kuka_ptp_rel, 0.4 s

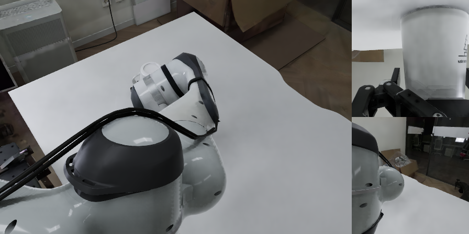R joints -52 89 63 -115 56 175 -157, 589 261 71, 37 86 -35, -92 40 1, 88. Camera 200 -352 767, 39 50 -77, 79 -62 0

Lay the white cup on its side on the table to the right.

PTP_REL {A1 -0.60, A2 1.04, A3 0.47, A4 -0.53, A5 -3.47, A6 1.00, A7 2.51}
GRIP(88.8)
